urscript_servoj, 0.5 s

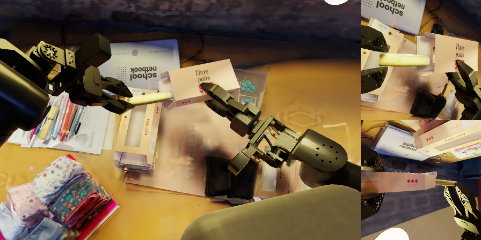R joints -37 -50 77 -110 39 9 -13, 464 27 197, 62 78 -8, 9 3 100, 34. L joints -30 65 -26 -119 25 54 -66, 416 221 211, 8 -58 -81, -96 -27 10, 27. Camera 152 75 869, 31 2 -95, 5 -100 0
servoj([-0.6473, -0.8715, 1.3366, -1.9162, 0.6885, 0.1606, -0.2228]) # right
rq_move(162) # right
servoj([-0.5190, 1.1400, -0.4578, -2.0797, 0.4308, 0.9417, -1.1468]) # left
rq_move(181) # left

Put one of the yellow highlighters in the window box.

rq_move(169) # right
servoj([-0.6593, 0.9156, -0.5917, -2.0704, 0.3551, 1.0972, -1.0908]) # left
rq_move(210) # left
